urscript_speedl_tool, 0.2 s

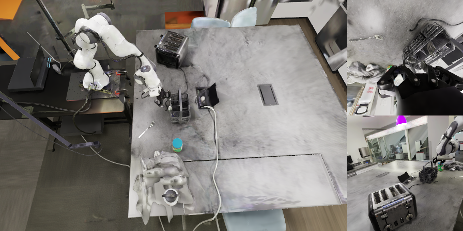R -51 1259 733, 37 90 -25, 74 -13 66, 56. Camera 1447, 0 89 45, 100 0 0

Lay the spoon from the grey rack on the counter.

speedl(in_tool([0.000, 0.002, -0.004, 0.00, 0.00, -0.01]), a=5)
rq_move(91)
